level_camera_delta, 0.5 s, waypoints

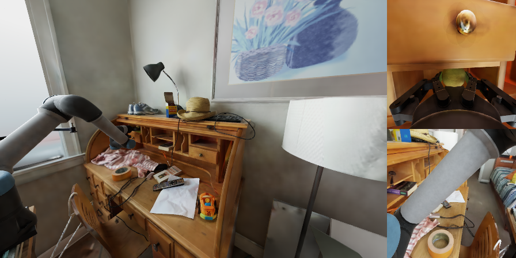R -577 228 1114, 32 11 94, -95 0 32, 61. Camera 509, 0 21 98, 100 0 0

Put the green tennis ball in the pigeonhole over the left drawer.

R504500503500500500460
